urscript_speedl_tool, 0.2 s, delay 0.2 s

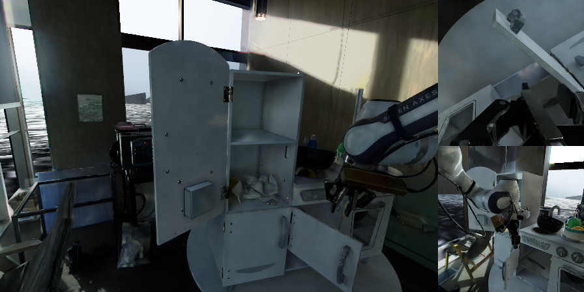R 386 332 600, -5 98 21, -95 -11 28, 38. Camera 746, 1 22 97, 100 -3 0

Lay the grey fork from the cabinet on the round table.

speedl(in_tool([-0.077, -0.068, 0.015, -0.29, -0.12, -0.43]), a=5)
rq_move(145)
